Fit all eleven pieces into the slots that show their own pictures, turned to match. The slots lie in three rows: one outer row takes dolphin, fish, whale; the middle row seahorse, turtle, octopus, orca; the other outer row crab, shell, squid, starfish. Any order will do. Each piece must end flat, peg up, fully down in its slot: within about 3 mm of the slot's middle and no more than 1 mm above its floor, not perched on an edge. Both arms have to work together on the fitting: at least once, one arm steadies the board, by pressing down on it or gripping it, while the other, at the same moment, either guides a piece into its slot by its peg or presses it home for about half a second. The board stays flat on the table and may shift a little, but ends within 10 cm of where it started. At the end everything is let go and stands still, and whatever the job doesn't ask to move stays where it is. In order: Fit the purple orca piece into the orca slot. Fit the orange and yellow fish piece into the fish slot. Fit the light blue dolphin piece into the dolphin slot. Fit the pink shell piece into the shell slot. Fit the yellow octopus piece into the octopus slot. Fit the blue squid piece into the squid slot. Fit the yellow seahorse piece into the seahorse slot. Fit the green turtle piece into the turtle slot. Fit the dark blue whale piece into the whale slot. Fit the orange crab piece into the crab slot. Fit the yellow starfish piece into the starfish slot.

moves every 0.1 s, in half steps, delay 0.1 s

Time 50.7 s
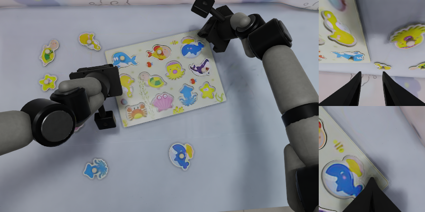C582 R539648321455586524546500589000e562567227 L471635287493585552402503481031e420531225

L460506454496460502500e475516487
L460508454496458502500
L466502458498460502500
L468504456496460502500
L466506452494460502500
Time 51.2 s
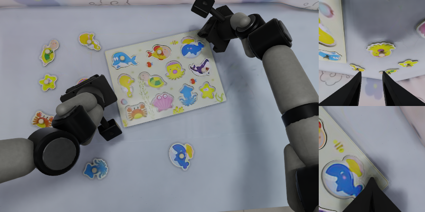C582 R539648321455586524546500589000e562567227 L463635278475585546414503448031e416534223

L465508450496460502500
L464506452496460502500
L465508450494460500500
L466506452496462500500
L468502454496460502500
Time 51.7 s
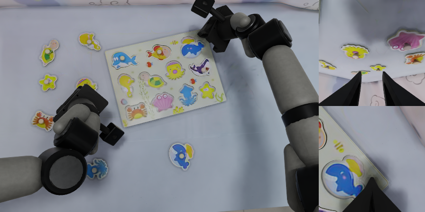C582 R539648321455586524546500589000e562567227 L455635269462586534437503422031e414537222

L470502452496460502500
L474504455496464500500
L486506467494478500500
L487508471494482500500
L483508473496480500500
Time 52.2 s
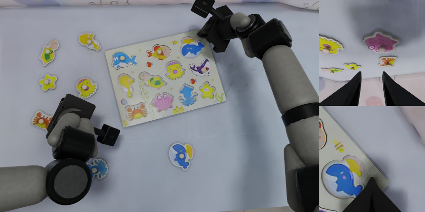C582 R539648321455586524546500589000e562567227 L449636260454586521462502408031e414540222

L487508475498482500500
L493506484498490500500
L497510490
L500514492
L502516494
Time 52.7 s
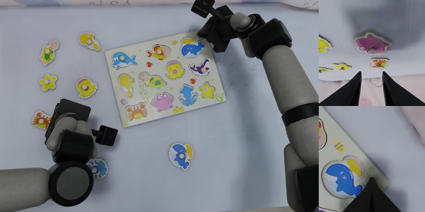C582 R539648321455586524546500589000e562567227 L447638257453587516470501405031e414542222

L498516498
L498512500
L498508500
Le496508496
hold
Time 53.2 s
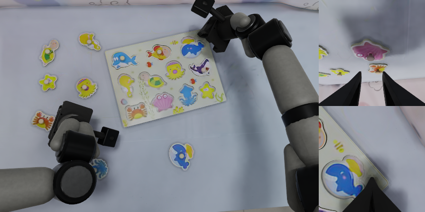C582 R539648321455586524546500589000e562567227 L447640257453587516470501404031e414545222

L496502496
L496502494
L496500494
L496500494
L496500498
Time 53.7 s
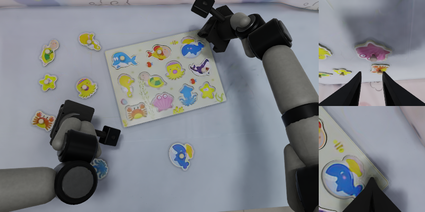C582 R539648321455586524546500589000e562567227 L448640257453587516470502404031e414546222

hold
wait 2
L500508496
L498518496
L500522498
L500522502
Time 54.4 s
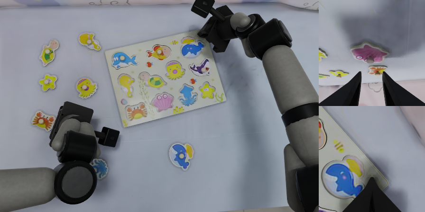C582 R539648321455586524546500589000e562567227 L447642256452587514472500404031e414547222

L504518504
L506516506
L508510506
L506508508
L508510508
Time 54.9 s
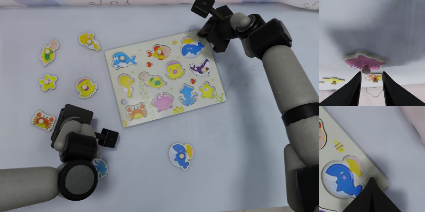C582 R539648321455586524546500589000e562567227 L446646255452587513472499404031e414550221

L506510508
L506506506
L506500508
L506498508
L506498508
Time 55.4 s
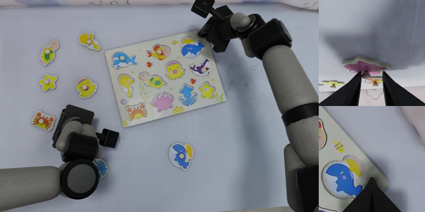C582 R539648321455586524546500589000e562567227 L446648255452587513472499404031e415551221

L504498506
L502500504
hold
hold
hold
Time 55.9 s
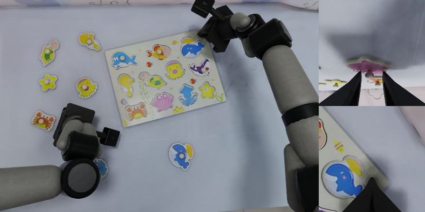C582 R539648321455586524546500589000e562567227 L447648256452587515471500404031e415551222

hold
L502500502
L504500504
L504500504
hold
L500500500500500502476
L498500498498500502476
L498500498500500502488
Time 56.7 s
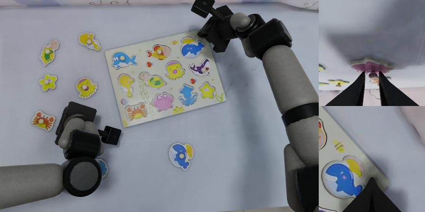C582 R539648321455586524546500589000e562567227 L448648257452587515471501404016e415551222

L496502496
hold
hold
L496486500
L494472498
L516458503500502500500
